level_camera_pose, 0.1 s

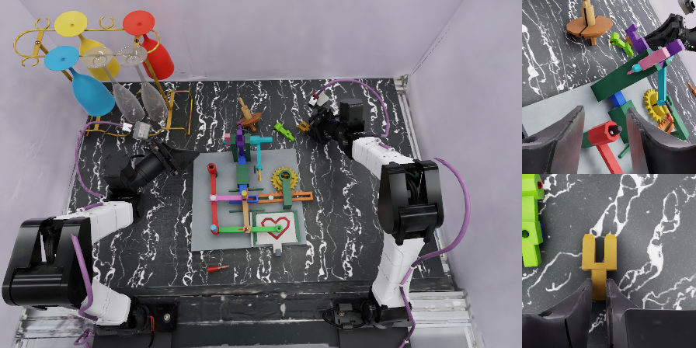R 178 814 479, -54 59 60, 73 -3 68, 13. L -186 710 347, 65 13 75, 62 -66 -42, 40. Camera 839, 1 93 37, 100 -1 0
R544704370446559560573497568013 L453677337565513575562434458040

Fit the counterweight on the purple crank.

R548695368453571552562484577000
